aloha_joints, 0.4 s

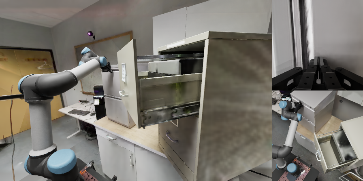R joints -161 -80 63 -118 -115 110, 632 248 619, 74 -20 -64, -63 11 -77, 1. Camera -163 -590 669, 80 55 -23, 55 -83 -6
[-2.810, -1.394, 1.102, -2.061, -2.014, 1.923, 0.02]

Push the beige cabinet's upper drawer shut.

[-3.005, -1.587, 1.197, -2.001, -1.998, 2.236, 0.00]
